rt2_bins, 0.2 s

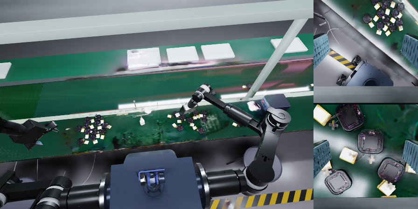R 542 -244 59, 25 10 -96, 32 -95 -1, 84. L 300 494 403, 29 2 -96, 61 -78 17, 84. Camera -119 -17 1246, 54 -3 -84, -10 -99 -3

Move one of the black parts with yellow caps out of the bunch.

0 128 129 129 128 128 128 0 128 128 128 128 128 128 0
